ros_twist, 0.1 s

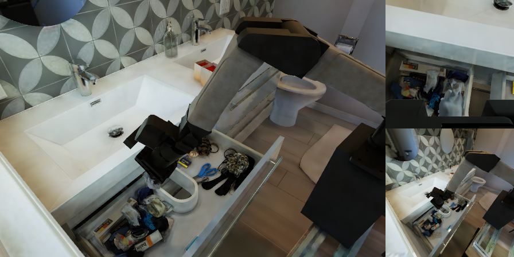R 390 360 -25, 56 23 -80, 38 -92 1, 24. Camera -7 565 535, 58 -50 -64, -65 -76 0

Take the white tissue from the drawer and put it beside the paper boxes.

twist: {linear: {x: 0.070, y: -0.146, z: 0.210}, angular: {x: 0.03, y: 0.01, z: -0.10}}
gripper: {position: 0.021}
